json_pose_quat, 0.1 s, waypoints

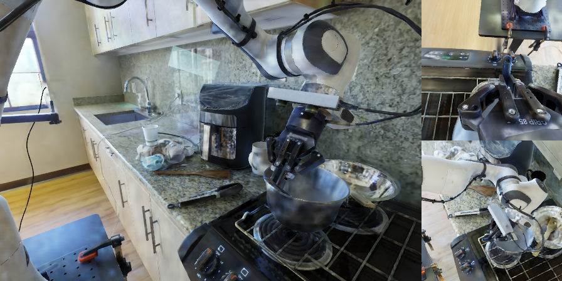R 494 -194 190, -59 1 -81, -3 100 4, 15. Camera 134 -414 420, 59 74 -33, 78 -62 -1
{"arm": {"position": [0.494, -0.194, 0.190], "rotation": [0.309, 0.021, -0.951, -0.014], "gripper": 0.015}}

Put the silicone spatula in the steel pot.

{"arm": {"position": [0.501, -0.197, 0.188], "rotation": [0.327, 0.016, -0.945, 0.002], "gripper": 0.000}}
